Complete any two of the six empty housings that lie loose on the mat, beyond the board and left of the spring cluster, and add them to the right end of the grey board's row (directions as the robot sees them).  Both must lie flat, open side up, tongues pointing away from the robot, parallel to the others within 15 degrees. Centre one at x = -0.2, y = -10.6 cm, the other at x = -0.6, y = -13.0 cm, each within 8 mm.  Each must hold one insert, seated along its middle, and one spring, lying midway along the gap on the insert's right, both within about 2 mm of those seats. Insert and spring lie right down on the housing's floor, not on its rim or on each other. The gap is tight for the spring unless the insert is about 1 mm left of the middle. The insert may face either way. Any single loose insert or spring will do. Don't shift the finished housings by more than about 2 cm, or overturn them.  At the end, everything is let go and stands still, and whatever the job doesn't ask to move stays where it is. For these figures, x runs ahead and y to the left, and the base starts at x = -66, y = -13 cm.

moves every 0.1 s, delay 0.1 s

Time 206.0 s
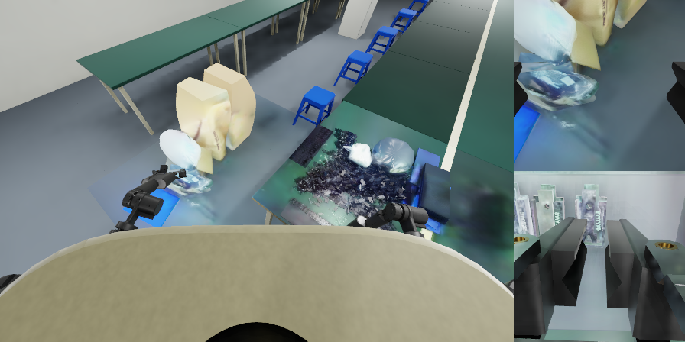C557 R613735299495600494577500436022e617639234 L397693376498565576600503501078e395640241 E500558

R501471506500500500540
R500453512500500500536
R501470510500500500524
R500494503500500500514
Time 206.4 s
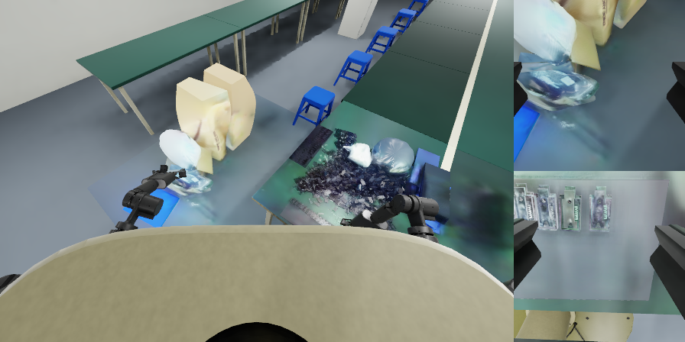C557 R613721303495600495576501436074e618639236 L397693376498565576600503501078e395640241 E500558

hold
hold
hold
hold
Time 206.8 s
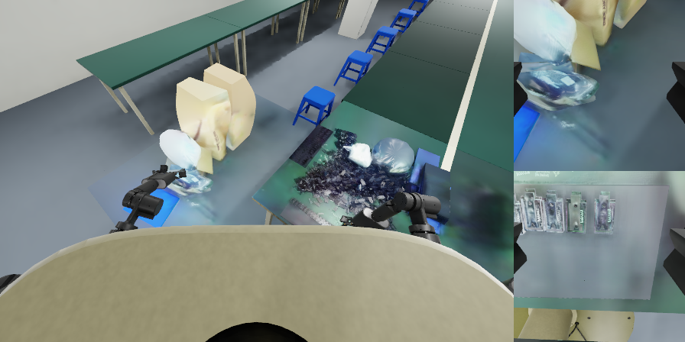C557 R613721302495600495576501436076e619638237 L397693376498565576600503501078e395640241 E500558

hold
hold
hold
hold
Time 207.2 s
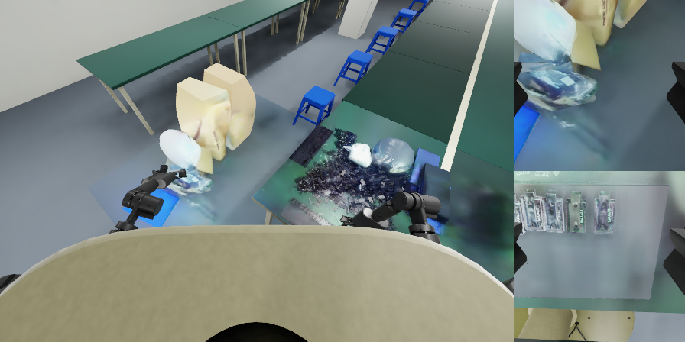C557 R613721302495600495576501436076e619638237 L397693376498565576600503501078e395640241 E500558

hold
hold
hold
hold
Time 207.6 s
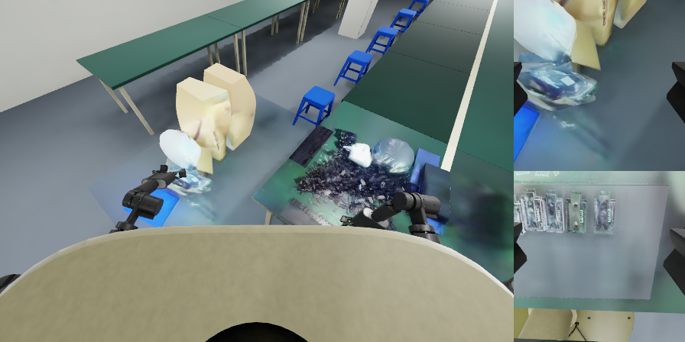C557 R613721302495600495576501435076e619638237 L397693376498565576600503501078e395640241 E500558

hold
hold
hold
hold
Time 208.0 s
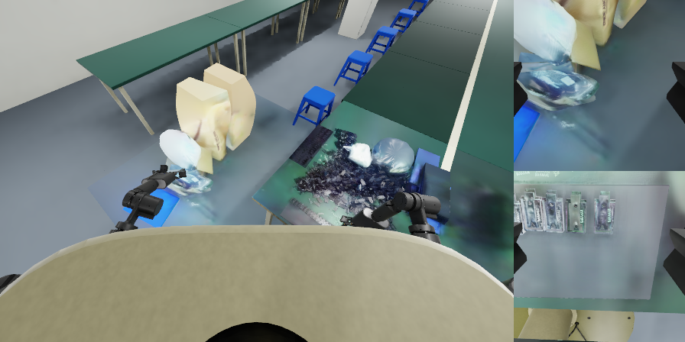C557 R613721302495600495576501435076e619638237 L397693376498565576600503501078e395640241 E500558

done
